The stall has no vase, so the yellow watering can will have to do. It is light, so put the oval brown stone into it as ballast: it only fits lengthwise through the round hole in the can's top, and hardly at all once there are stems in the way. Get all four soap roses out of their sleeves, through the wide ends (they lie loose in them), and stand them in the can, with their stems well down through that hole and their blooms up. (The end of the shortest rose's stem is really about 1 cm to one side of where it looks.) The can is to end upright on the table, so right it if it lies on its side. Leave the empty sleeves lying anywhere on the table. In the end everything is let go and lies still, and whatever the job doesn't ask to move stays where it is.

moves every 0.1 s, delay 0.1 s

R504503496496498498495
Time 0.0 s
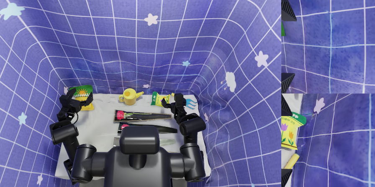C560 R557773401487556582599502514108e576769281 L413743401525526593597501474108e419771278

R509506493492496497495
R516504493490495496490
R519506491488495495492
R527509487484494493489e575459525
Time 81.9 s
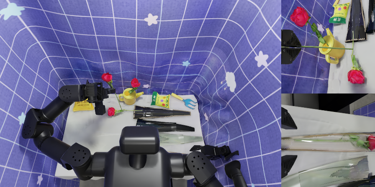C560 R585793302449586502503500600059e608704221 L461733392532575558405527517003e379709319

L503482512512513505498
L503482511513513504498
L503482511513514504498
L504483511512514505498
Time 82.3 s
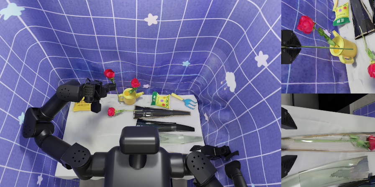C560 R585793302449586502504500600059e608704221 L463725397541565564411514543003e380707321

L507483510512514504498
L513488507511514505498
L519494505510514506498
L526499502508514506498
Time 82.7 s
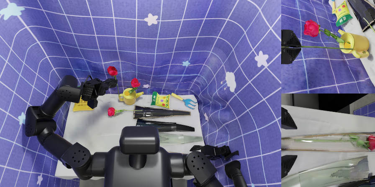C560 R585793302449586502504500600059e608704221 L467720400550558564422498562003e382707324

L526501499506512505498
L523503498505510504498
L518503499504508504498
L514502498503507503498e503494504
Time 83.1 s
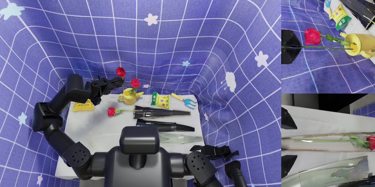C560 R585793302449586502504500600059e608704221 L477721401556557561434486574003e388709330

L511501499503505502498e498491500
L507501500502503503498
L508502499501503502498
L508501500502503501498
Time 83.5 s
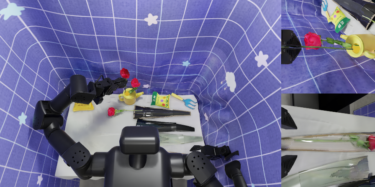C560 R585793302449586502504500600059e608704221 L482722401558557559440482578003e389707331

L507501500502504502498e498492499
L508502499501504502498e498490499
L503500500
hold
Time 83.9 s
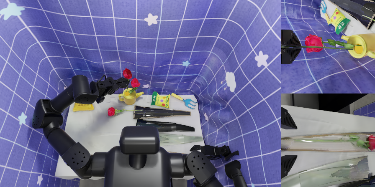C560 R585793302449586502504500600059e608704221 L484722401560557557444479580003e389705331

hold
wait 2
Re508488505
Re514475510
R500501498e517470514
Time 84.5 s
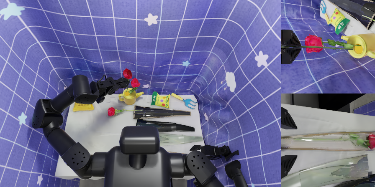C560 R585793302449586503504499600059e609702221 L485722400560557557444479580003e389705332

R501501498e517469517
Re518467520
Re518465523
Re518464527
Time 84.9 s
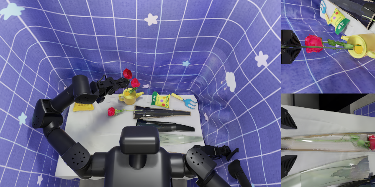C560 R586793302450586502504500600059e614691227 L485722400560557557444479580003e389705332

R498501500e518464530
R498501500
R497501500
R498500504
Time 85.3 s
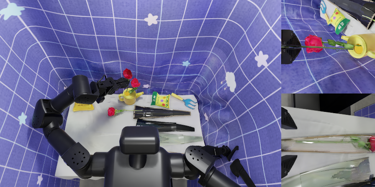C560 R586793301450587501503501600059e618683233 L485722400560557557444479580003e389705332

R498500503
hold
hold
hold
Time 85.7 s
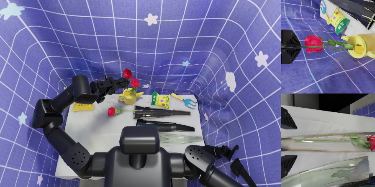C560 R585793301450586502503500600059e619681235 L485722400560557557444479580003e389705332

hold
hold
hold
hold
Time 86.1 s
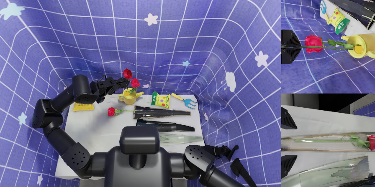C560 R585793302449586502504500600059e620681236 L485722400560557557444479580003e389705331

R494510502500499500500 L499510503
R487521504500498500500 L498519506
R483526503 L497530505
R483526502499498500500 L498533505
R485522500 L498536504
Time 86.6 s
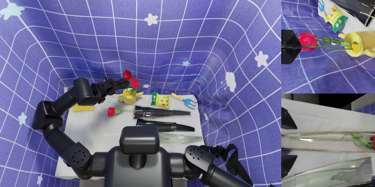C560 R581801303450586501502500600059e623685240 L484729403560556557444478580003e388709330

R487518500 L497535504
R493510499 L498522501
R498504499 L499519501
L499519504
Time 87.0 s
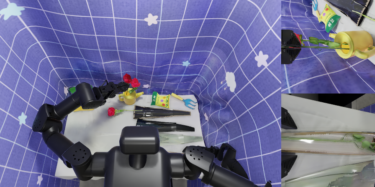C560 R576807303449586500500500600059e626688245 L483740405560556557444478580003e386714327

L497524502
L498514501
L499511500
L499511502
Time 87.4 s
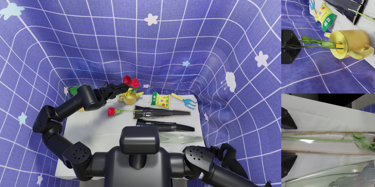C560 R577807303449586500500501600059e626688245 L483746407560557557444478580003e385717325

L498513501
L498510501
L498509501
L498509501
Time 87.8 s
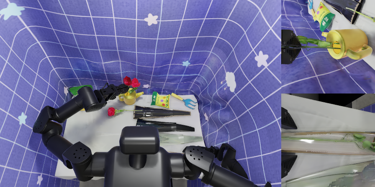C560 R577807303450586500501500600059e626688245 L483750407560556557444478580003e385718324

L498509501
L498508502
R500500500500500500460 L498505501
R500500500500500500460 L498503500
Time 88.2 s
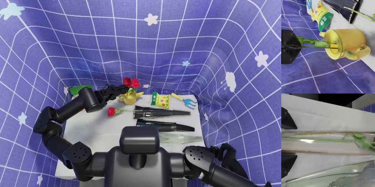C560 R577807303450586500501500600055e626688245 L482752408560557557444478580003e385719324

R500500499500500500460 L499502500
R501499499500500500460
R501498499500500500460
R501499499500500500460
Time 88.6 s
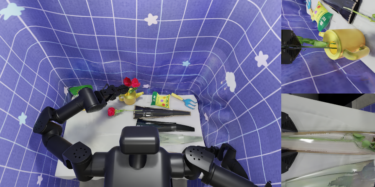C560 R577807303450586500501500600045e626688244 L482753407560557557444479580003e385719324

hold
hold
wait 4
L500500500501500500540
L500500500501500500540
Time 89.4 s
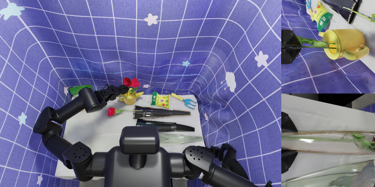C560 R577806303449586500501500600045e626688244 L482753408560557557444478580006e385719324

L500500499500500500540
L500499500500500500528
L500499500500500500516
L500499500500500500508
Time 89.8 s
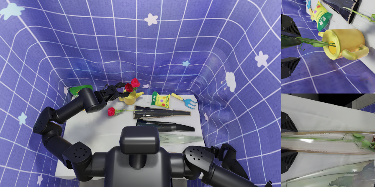C560 R577806303449586500501500600045e626688244 L482753407560557557444479580051e385719323

hold
hold
hold
hold
R495494507500498498490 L488498492
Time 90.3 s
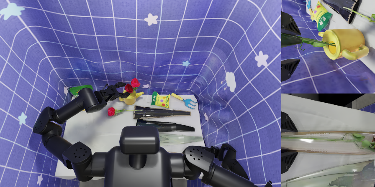C560 R577806303449586500501500600045e626688244 L482753407560557557444479580056e384719323

R491489514500496497490 L475497484
R491490513501497498490 L479499487
R489487518501496497490 L483504483496497499500
R485483523501494495490 L480507476492494498500
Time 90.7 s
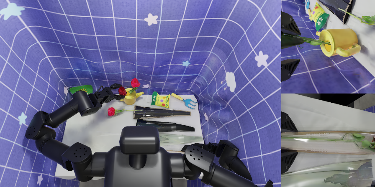C560 R575803307453588498497501600045e626688246 L474752402559557557443480580056e378716316

R486485521502494496490 L482505484495495499500
R485485520502494496490 L492507490494494499500
R483483524501494495490 L499511489490491497500
R482483523502494497490 L500510493491492497500
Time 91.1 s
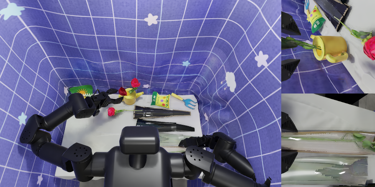C560 R569797314460592495489501599045e629690251 L469755395555561556435490575056e375714312

R481484523502494497490 L500510494492492498500
R480483524502493495490 L500511492491492498500
R477482525503492496490 L500512491490492498500
R476483524503493496490 L499512492491492498500
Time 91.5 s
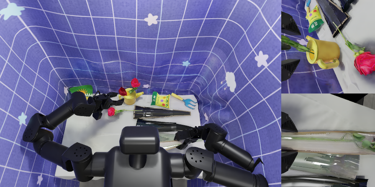C560 R563792322466594493482501598045e632693260 L469758393552566555427500568056e377716313

R475483524502492496490 L500511492491492497500
R472483524503491496490 L500512492491492497500
R481488517503495497490 L500509495494495499500
R481488515502495498490 L500509494494495499500
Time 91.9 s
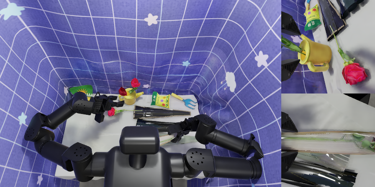C560 R553785331473596492471499596045e633698282 L469763389547571552419512557056e378717314

R478486520502493496490 L500509493492493498500
R474484525503492496490 L500511492491492497500
R482488517502495498490 L500509495494495498500
R483489517502495497490 L500510494493495499500
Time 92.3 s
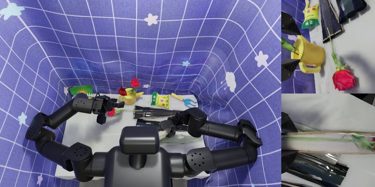C560 R545781337478597492464499593045e630699298 L469765387545574549415520549056e378718315

R479487520502494496490 L499510492491492498500
R473483524503492496490 L500512491491492497500
R482488516502495497490 L500509494494495499500
R482487515502495497490 L499509494494495499500
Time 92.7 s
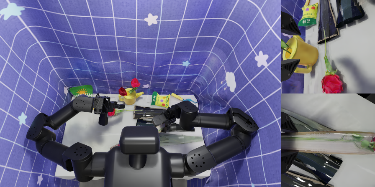C560 R536775345483598493456499590045e622698316 L469769383543578545411527537056e379719314

R479483517502494495490 L500510492492493498500
R474480521504493495490 L499513491491491498500
R482486514503496497490 L499509494494494498500
R484482509504497495490 L500509492493495498500
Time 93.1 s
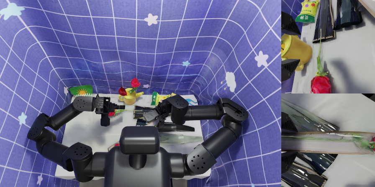C560 R528769351490599494449500586045e612694329 L469772381541581541409533525056e379721314

R482475506504496493490 L500509491492493498500
R476470507506494493490 L499512490491492498500
R485480506504497495490 L500509492494495499500
R488478502505497494490 L500508492494495499500
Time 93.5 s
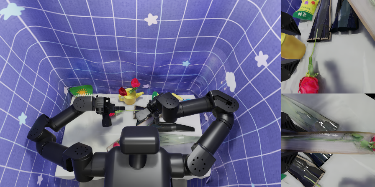C560 R521760353499600499444500583045e601687338 L469775378540584536408538512056e378722313

R489470500506497492490 L501509489491492497500
R485464499507496492490 L500511488490491497500
R490478501504498496490 L500508492495495499500
R504480502503498497490 L500508490494495499500e500507495
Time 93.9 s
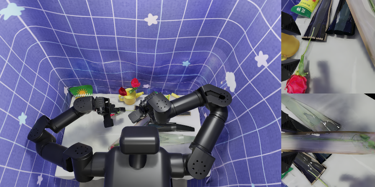C560 R517750352508599506441500581045e590676342 L469778375540586531409542499056e378723312

R517474501502498497490e513472483 L500510486490491498500
R515475503503498498490e514472481 L502509488491492497500
R522481503503500499490 L502508486492492497500
R531487499501501500490 L501508485491490497500
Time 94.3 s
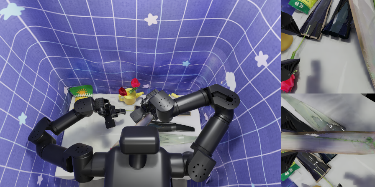C560 R522741353512599508439500579045e594669337 L470781370539588526412544483056e378725310

R531490499 L501508484491492498500
R530498495500504502490 L501507485492492498500
R531505489499506503490 L501506484492491497500
R533509486498507504490e534508465 L501506483492491497500
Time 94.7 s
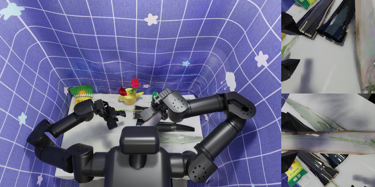C560 R534739351510599508442499582045e607669327 L470783364540589520417545466056e377725307

R521506491499504502490e521501474 L501504490495495499500
R521505493500505502490 L502504489495495499495
R527509489499506503490 L502505485493492497495
R531511486498507503490 L502506482492492497500
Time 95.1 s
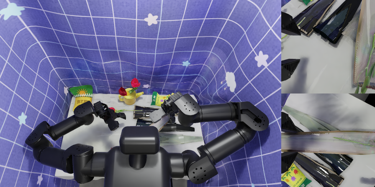C560 R545742347506600505449499586045e618673316 L471785359541590516423544454054e375725304

R520508490498505502490 L501504488495495499500
R520509490499505503490 L502503488495494498500
R526511487499506504490 L502504484493492497500
R529514483497507504490 L502505481492491498500
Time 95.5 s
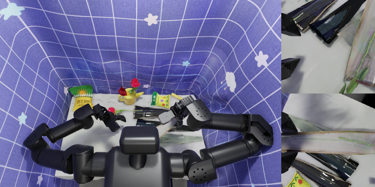C560 R555745343503600502456499590045e627682303 L472786354543590512430541442052e374724301

R519510489498505503490 L502503487495494499500
R516513489499505504490 L502502486495495498495
R520519485499506505490 L502503483493492497495
R522523480497507506490 L502503480492491498500
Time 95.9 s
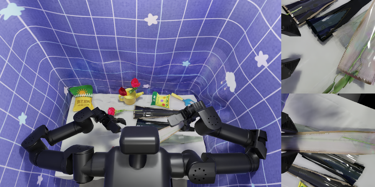C560 R565750338498600501463498593045e633695286 L472788348544589509438538431050e373723299

R514516486497504504490 L502502486495494499500
R513517487498505504490 L502502486496494498500
R517521485499506505490 L502502482493492497500
R519525480497507507490 L502503479492491498500
